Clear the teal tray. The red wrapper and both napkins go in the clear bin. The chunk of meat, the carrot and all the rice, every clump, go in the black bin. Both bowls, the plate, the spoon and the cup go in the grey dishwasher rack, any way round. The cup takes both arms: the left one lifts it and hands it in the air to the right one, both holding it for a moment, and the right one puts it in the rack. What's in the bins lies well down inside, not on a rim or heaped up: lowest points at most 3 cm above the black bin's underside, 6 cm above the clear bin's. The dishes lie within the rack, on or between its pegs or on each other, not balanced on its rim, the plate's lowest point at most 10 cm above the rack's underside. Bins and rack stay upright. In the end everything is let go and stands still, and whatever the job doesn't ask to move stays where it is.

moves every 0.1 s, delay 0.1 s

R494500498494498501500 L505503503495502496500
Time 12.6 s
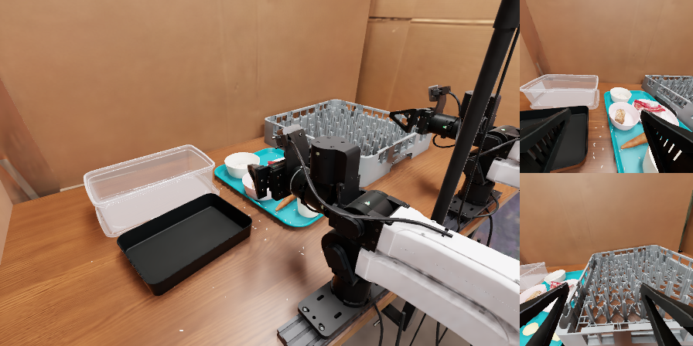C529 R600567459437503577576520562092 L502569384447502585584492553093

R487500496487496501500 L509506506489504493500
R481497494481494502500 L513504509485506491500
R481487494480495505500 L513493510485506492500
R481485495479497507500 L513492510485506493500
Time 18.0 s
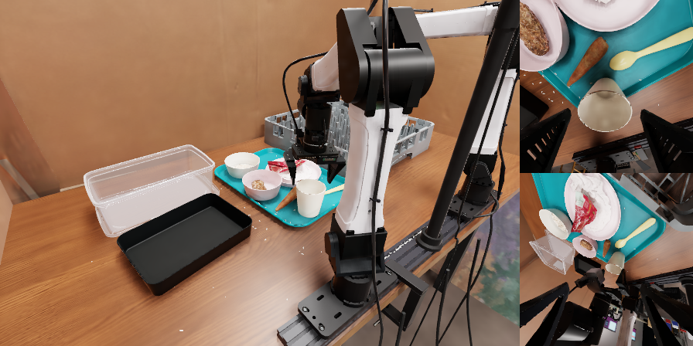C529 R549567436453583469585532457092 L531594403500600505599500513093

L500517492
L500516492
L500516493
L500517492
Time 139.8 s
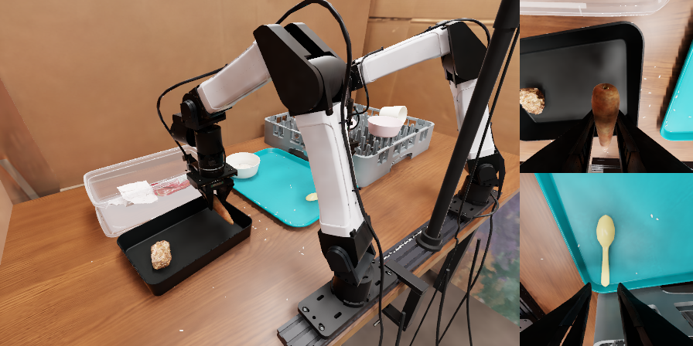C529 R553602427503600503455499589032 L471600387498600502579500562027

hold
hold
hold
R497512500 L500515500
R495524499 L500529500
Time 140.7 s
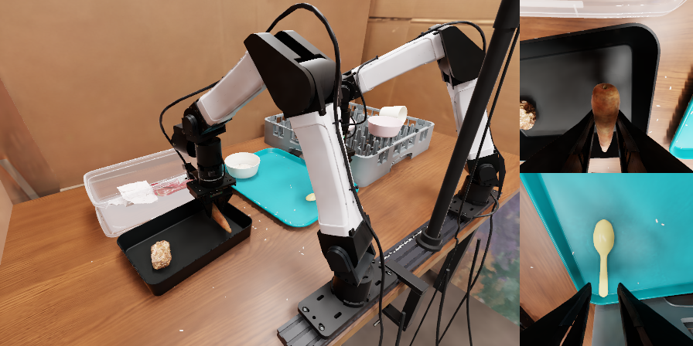C529 R550609427501600503454497589032 L469608389496600504579501562027

R502521499499501497500 L509519492497500497490
R502518499499501497500 L509512493497500497490
R502516499 L507507494498500498490
R503518499 L507506494
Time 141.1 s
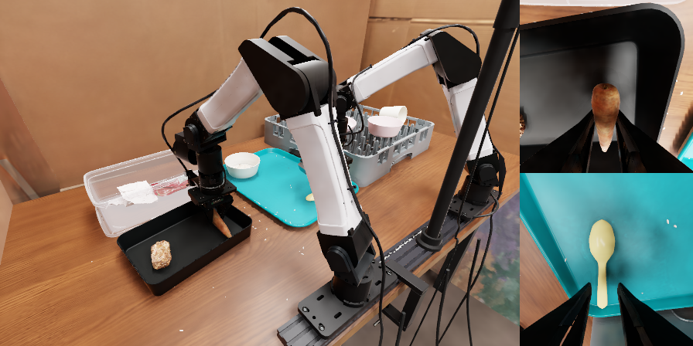C529 R550614427501600503454498589032 L469612389496600504579501562027

R504517499500501497500 L507506494498500498490
R503515499 L507506494498500497490
R503514499 L505504496
R502514500 L504503497
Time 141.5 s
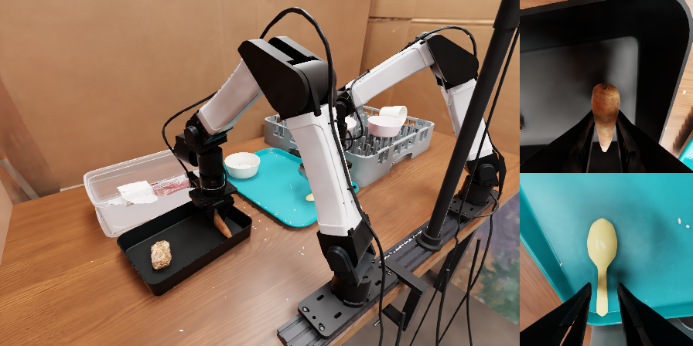C529 R550618427501600503454498589032 L470613388497600503579500562027

R503515500499502498500 L503503497
R503513500499502498500 L502502498
R504510500499502497500
R503507500499502498500
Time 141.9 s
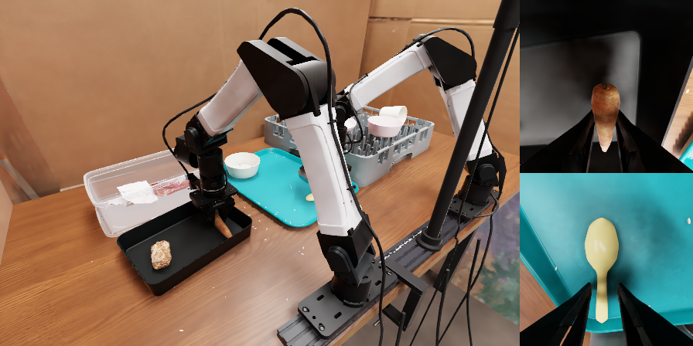C529 R550620427501600503454498589032 L470614387498600502579500562027

R502507500
R502506500
R502506500
R502505500
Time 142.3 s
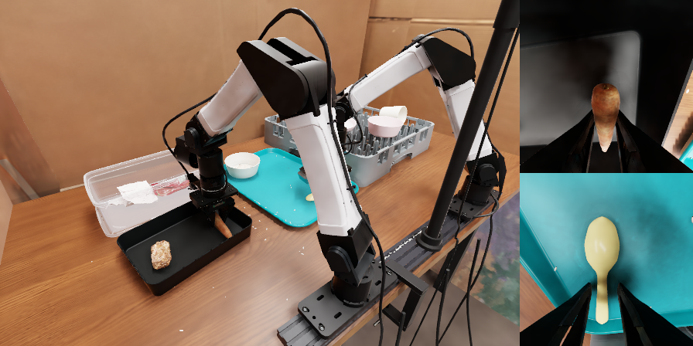C529 R550621427502600503454498589032 L470614387498600502578500562027

R502504501
R502504501
R502504501
R502504501
R502504501
R502504501
R502504501
R502504500
R502504500
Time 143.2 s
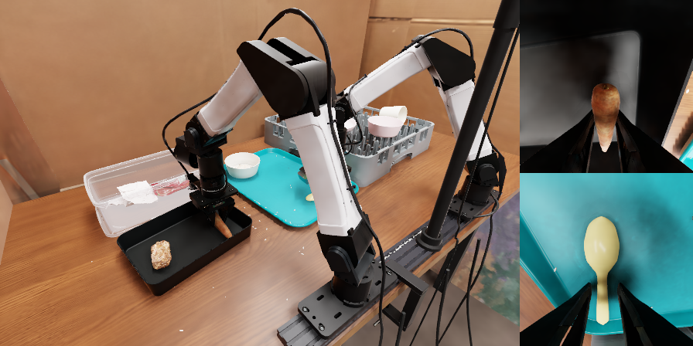C529 R550621427502600503455498589032 L470614387498600502578500562027

R502504500
R502504501500500498468 L500499500500500501517
R502504501500500498468 L500500500500500500517
R502504500500500499488 L501500500500500500514
R502504500500500499488
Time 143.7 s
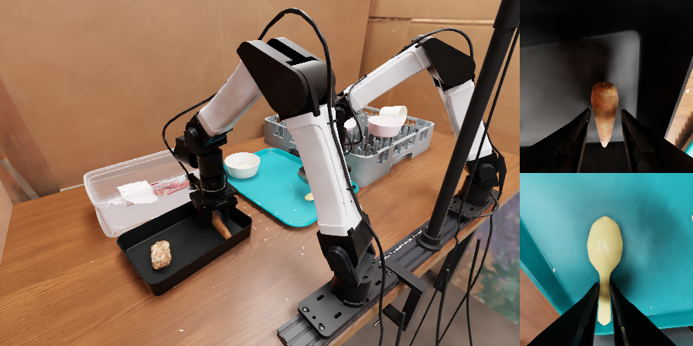C529 R550621427502600504455498589013 L470614387498600502579500562042

R502504500500500498488
R502504500
R502489500 L500486500
R501474500 L500473500
R500459500 L496455503
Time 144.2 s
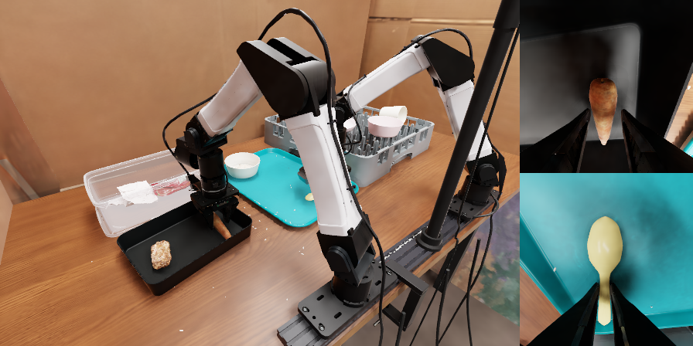C529 R552620427505600503455500589013 L472614386501600500579499562042

R490447502501500505490 L488438510504500506500
R484453503501500509490 L484443513506500508500
R483462504502500510490 L485457512507500509500
R486468503502500510490 L490472508505500506500
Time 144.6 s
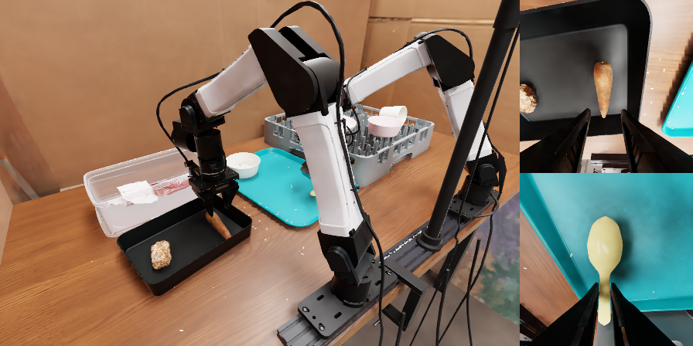C529 R554615426511599501455504589013 L472602386502600499579499562042

R487470503502500509490 L493476506503500504500
R487470503502500509490 L491474507504500505500
R487470503502500510490 L490474508504500506500
R489474503502499509490 L492476507504500505500
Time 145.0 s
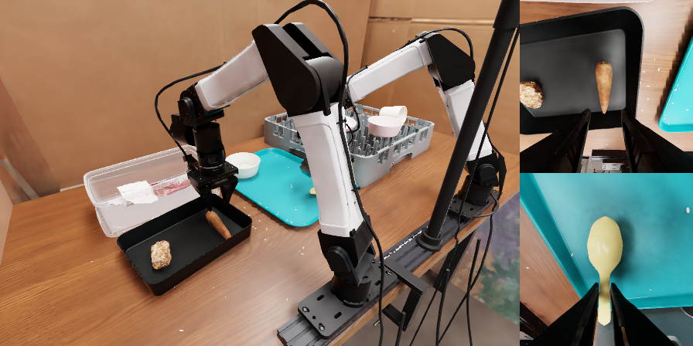C529 R553613426509600502455503589013 L472599386503600498579499562042

R493481502501499506490 L492478507504500506500
R496491501 L492480507505500506500
L492481507504500506500
L492481507504500506500
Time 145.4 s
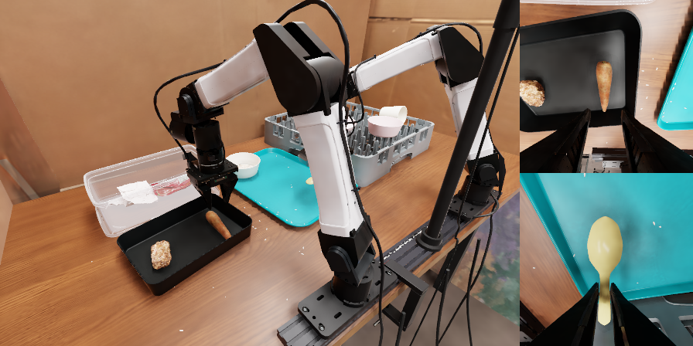C529 R550607427502600503455498589013 L472597386503600498579499562042

L492482507504500505500
L492482507504500505500
L494484506504500505500
L497491503502500503500
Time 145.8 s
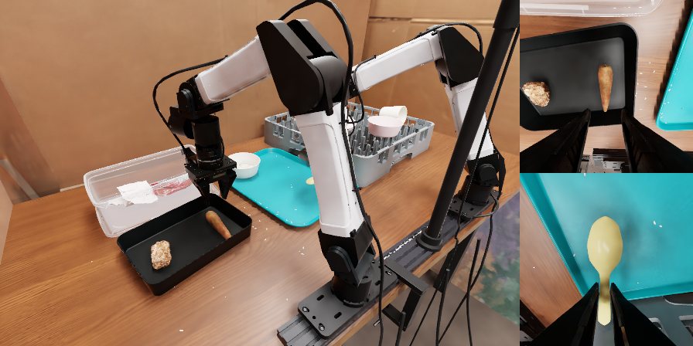C529 R550607427503600503455498589013 L471594387500600501579500562042

L499496502
L499500501
hold
L501502500
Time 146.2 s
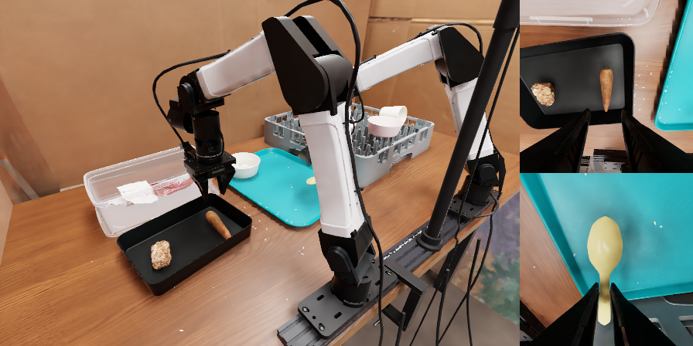C529 R550607427503600503455498589013 L470592387497600503579500562042

L501502500
L500502499
L500502499
L500502499
L500502500
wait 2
R500483500 L501488515502497503500
R501465501500500501490 L502475530505495505500
R496446507501500505490 L502466549509492509495
R494435513502500507490 L503464558511489511495
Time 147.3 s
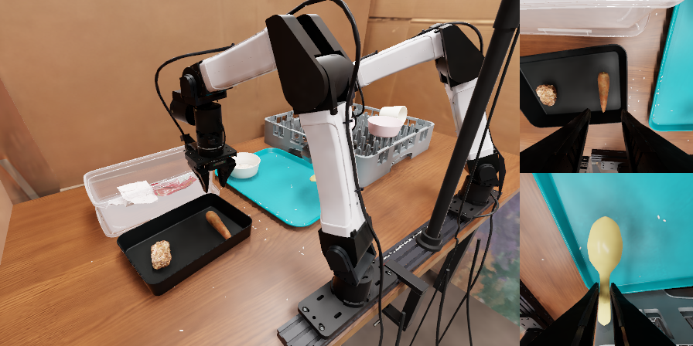C529 R552601427507600502454501589013 L470587393494600506578501563041

R496445524503500508490 L505476554511487509494
R498461532503500507490 L504489548511486507500
R504473536502499504490 L501500543510486506500
R503483527502499502490 L499503530507489504500
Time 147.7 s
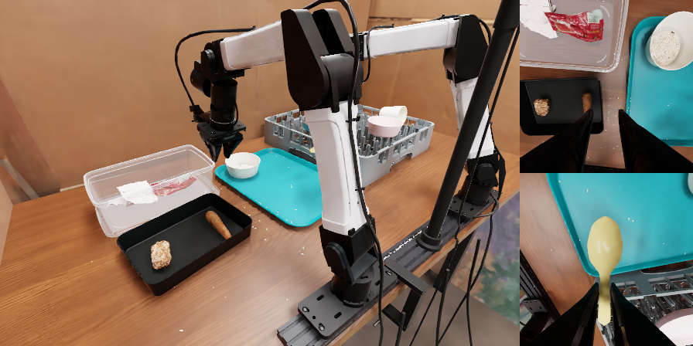C529 R552584433500600504455496589013 L473578411483597519573499569035

R503491529502498503490 L500506531507490504500
R505497534502498502490 L499507536510490504500
R508497543503498503490 L501509543511490504500
R504498532502498502490 L503511528506492501500
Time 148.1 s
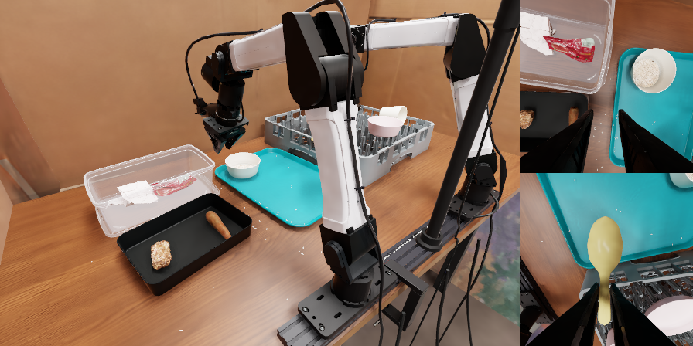C529 R554580443498600505455495589013 L473578423475592529567494574035

R503499531502497502490 L503518525505492500500
R502500534503497503490 L500522530508491502500
R505503541503498502490 L502528535509491502500
R503505534 L506532521504493499500
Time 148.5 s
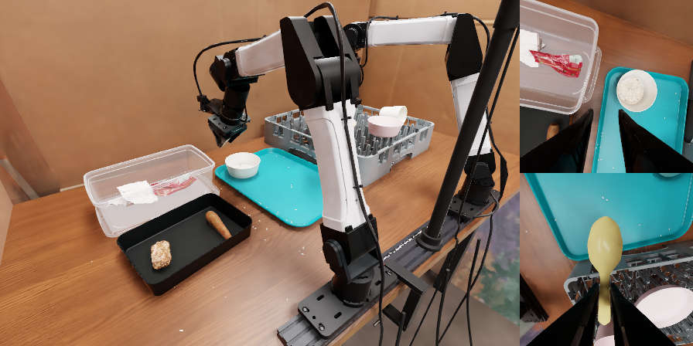C529 R557579454495600507455491589013 L472579435470587539563487577035

R502506535502498501490 L506536515501494497500
R502510539502498500490 L504534515502494498500
R505512546502498500490 L505535519503494499500
R503512534 L507532510500496498500
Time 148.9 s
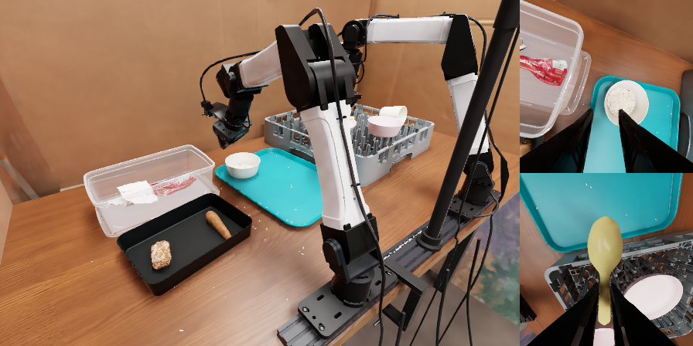C529 R559577466492599510455487589013 L473585444467583545559481578035

R503512533501497500490 L505526501498497498500
R502511536502498501490 L502519496497497498500
R504511545503498501490 L501516496497498499500
R504512534 L501516496497498499500
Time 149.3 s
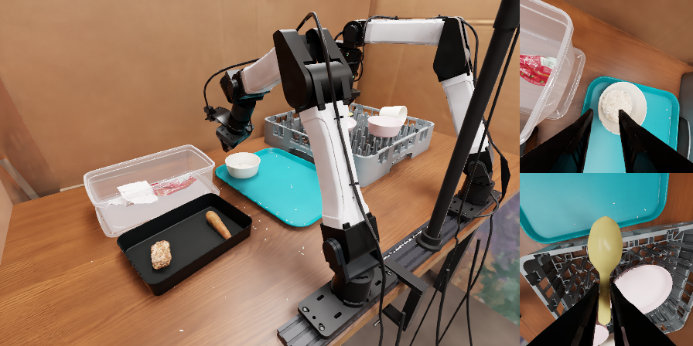C529 R561577477490599513455484588013 L474588446467583546557479579035

R503512533502498500490 L502515496497499499500
R503511537502498500490 L502514496
R505511546503499501490 L502510498
R505514534 L501504499
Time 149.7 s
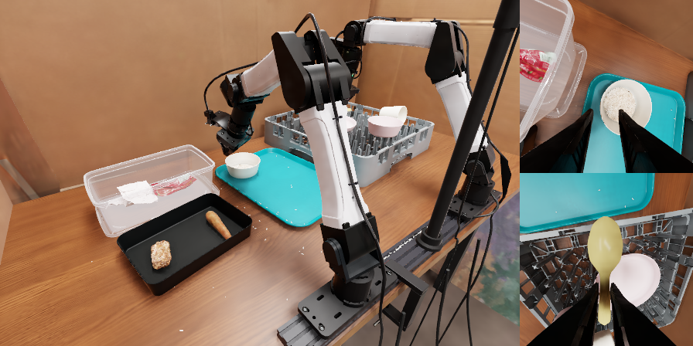C529 R563577488488598517455479587013 L474591445468584544556480580035

R506516531501499499490
R503514532
R504514535501498500490
R506517531501499499490
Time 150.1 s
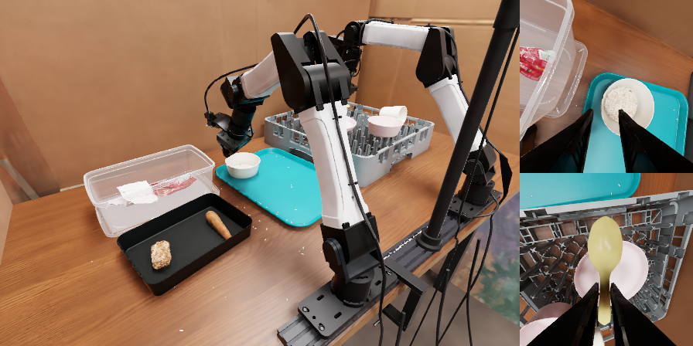C529 R564577499486597521455475585013 L475592445468584543556480580035

R505517522
R502517517
R502519515
R503521514498500497490
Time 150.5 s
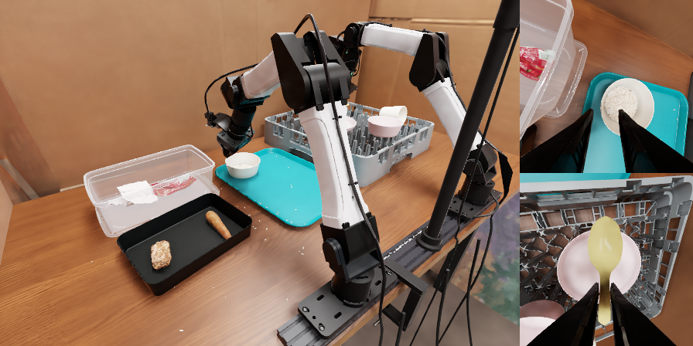C529 R566577506485596523454472584013 L475592445468584543556480580035

R504521513498500497490
R503520513498500497490
R504519513498500497490
R504519513498501497490
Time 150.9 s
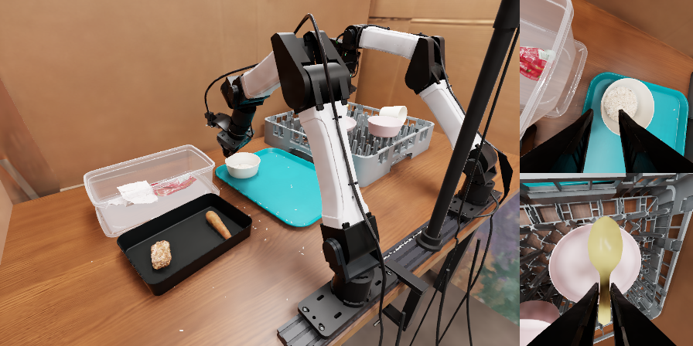C529 R566579508486596523453473584013 L475592445468584543556480580035

R504519511498501497490
R503518508498501498490
R503517506
R503517505498501497490
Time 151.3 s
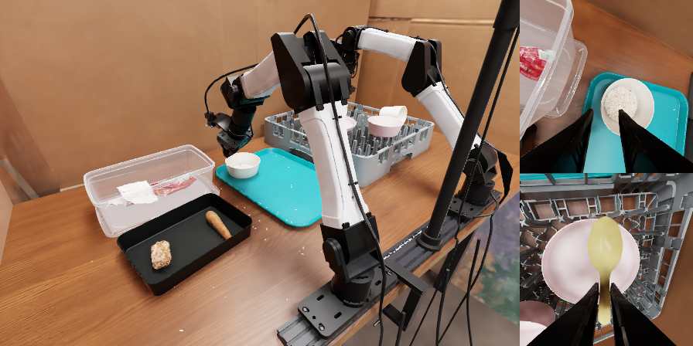C529 R566580510486596523453473584013 L475592445468584543556480580035

R503517504498501497490
R503516504498501498490
R503515504498501498490
R503514503498501498490
R502510501
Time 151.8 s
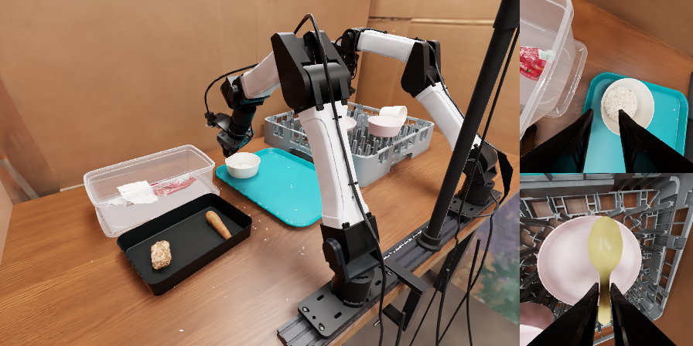C529 R567582511487597523453474584013 L475592445468584543556480580035

R501505500
hold
hold
hold
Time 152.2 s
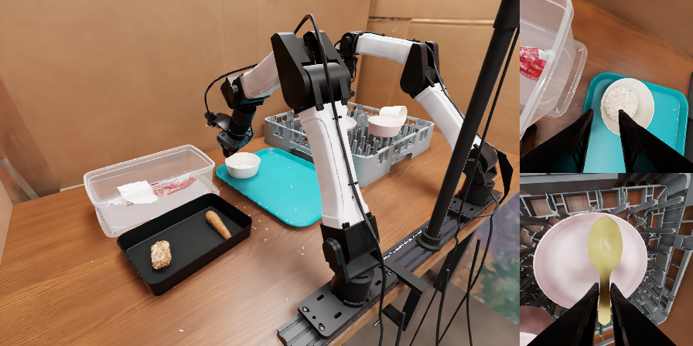C529 R567585511488597521453476585013 L475592445468584543556480580035

hold
R500498500
R500497500
R500497500
R500497500
R500498500
R500497500
R500512501498500498490 L498512503
R500524502496500497490 L497523506
R500525502496500497490 L498525504
R500528501496500497490 L499534501497499498500
R500526501 L499536501497500498500
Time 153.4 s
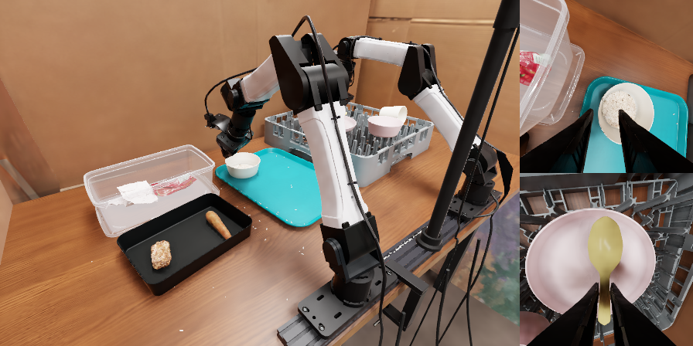C529 R567589511490598519453479585013 L473595447466582546556479580035

R501525500 L499534501497500499500
R502517498 L500532499496500498500
R502507498 L500528498496500498500
L500524499497500499500
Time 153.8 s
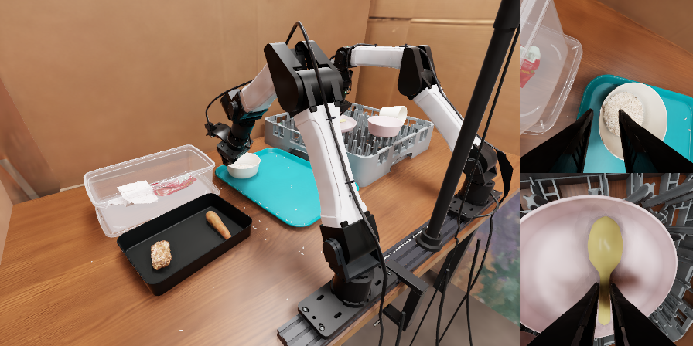C529 R567596511492598517452481586013 L473602448467583545556479580035

R500498500 L500522498
R500498500 L501521497497500499500
R500498500 L501521497497500499500
R501498500 L500522498497500499500
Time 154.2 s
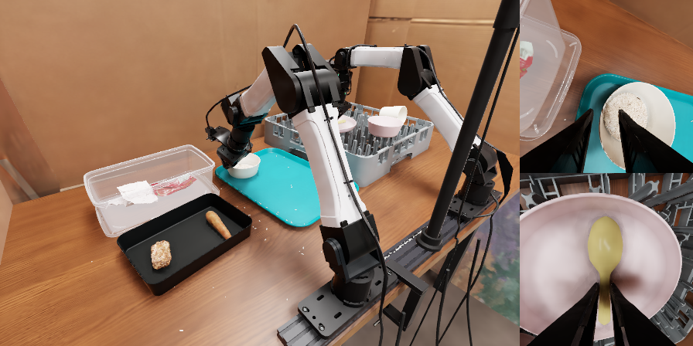C529 R568597511492598517452481586013 L473605448466582546556479580035

R500498500 L500522498497500499500
R500498500 L501520497496500498500
R500498500 L501517497496500499500
R500498500 L500514497497500499500
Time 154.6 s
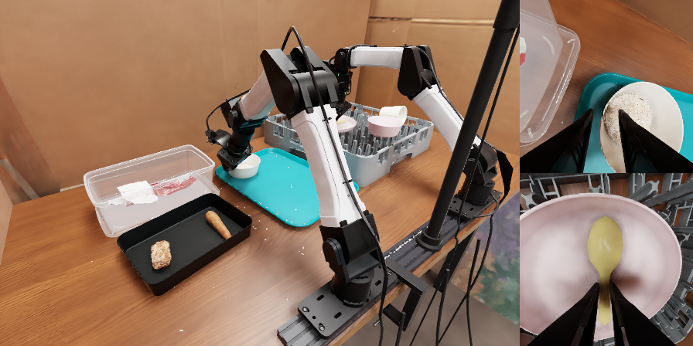C529 R568597511492598517452481586013 L473607449467582546556479580035

R500498500 L500512497497500499500
R500498500 L501512497497500499500
R500498500 L500512498497500499500
L500511498
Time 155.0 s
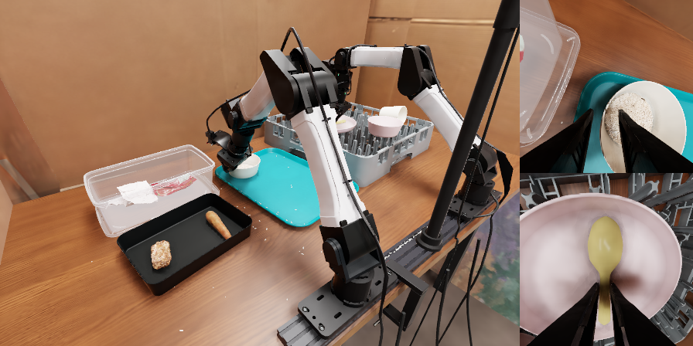C529 R568597511492598517452481586013 L473608448467583545556479580035

R500498500 L500506499
hold
L499498500
hold
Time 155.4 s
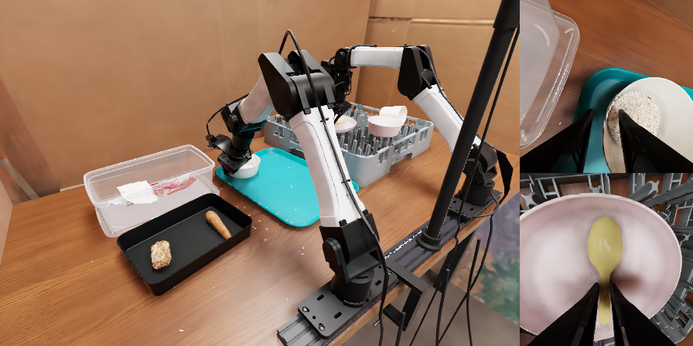C529 R568597511492598517452481586013 L473611448468584543556480581035

L499498500
L499498501
L499498501
L499498501
L499498501
L499498501
L499498501
R500498500500500501516 L499498501501500500465
R500498500500500501516 L499498501501500500465
R500499500500500500512 L499498501501500500489
L499498501500500500494
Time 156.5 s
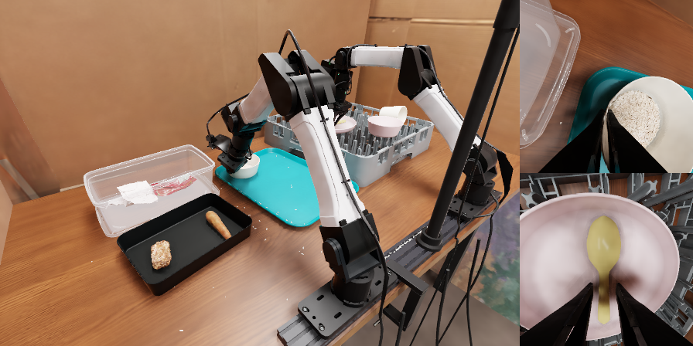C529 R568596512492598517453481586028 L473611448468584543556480581006

L500498501500500500494
L499498501501500500494
R499486500502500502500 L499489501
R499473500503500503500 L500480501
